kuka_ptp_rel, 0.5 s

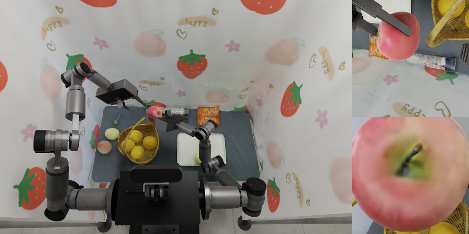R joints 140 -110 -102 -105 23 97 25, 430 39 314, 58 69 -43, 44 -71 -55, 78. L joints 126 -105 -68 -62 -53 -93 13, 416 123 423, 0 -48 -88, 4 87 -48, 92. Camera -94 -43 1296, 46 -3 -89, -2 -100 2

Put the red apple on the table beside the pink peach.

R: PTP_REL {A1 -0.60, A2 -1.11, A3 1.17, A4 3.73, A5 4.34, A6 -8.08, A7 -2.87}
R: GRIP(37.4)
L: PTP_REL {A1 -0.56, A2 -1.18, A3 0.73, A4 -1.09, A5 -2.04, A6 0.35, A7 -1.49}
L: GRIP(92.0)
